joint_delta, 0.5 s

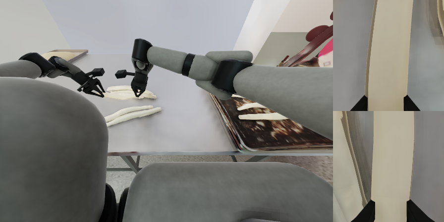R joints -72 -11 -56 -70 9 65 -62, 507 216 100, 1 33 -95, 100 -1 1, 20. L joints -54 71 -40 -71 21 -9 -88, 509 409 98, 5 -48 -88, -99 -12 0, 23. Torso joints 577. Base. Camera 66 61 422, 70 0 -72, 0 -100 0

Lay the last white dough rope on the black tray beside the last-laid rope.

R500500500500500500500499 L500496504505500499494498 B487500500
